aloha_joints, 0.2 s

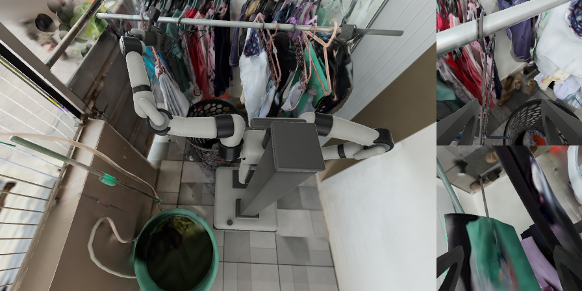R joints -37 93 -115 -142 -119 49 -41, 242 -195 628, 78 -3 -62, 32 87 37, 89. L joints -65 93 -23 -83 66 35 -74, 447 424 1103, 67 -61 -43, -68 -74 -1, 60. Camera -343 175 1606, 45 3 -89, 3 -100 -2
[-1.142, 1.622, -0.398, -1.442, 1.152, 0.619, -1.284, 0.67, -0.646, 1.624, -2.002, -2.473, -2.085, 0.848, -0.713, 0.99]

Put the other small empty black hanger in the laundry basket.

[-1.118, 1.530, -0.355, -1.403, 1.050, 0.645, -1.291, 0.67, -0.646, 1.624, -2.002, -2.473, -2.085, 0.848, -0.713, 0.99]
